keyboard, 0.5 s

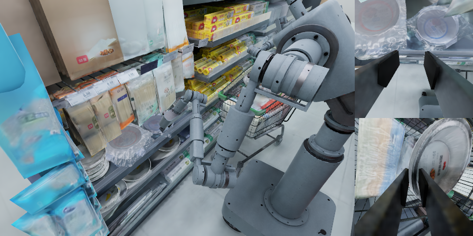R 559 666 1257, 22 87 44, 44 -49 75, 17. L -71 698 818, -38 87 32, 65 0 76, 46. Camera 850, 0 61 79, 100 0 0

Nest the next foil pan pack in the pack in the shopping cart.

R> d118 f15 w79 i1 e9 x6 L> x1
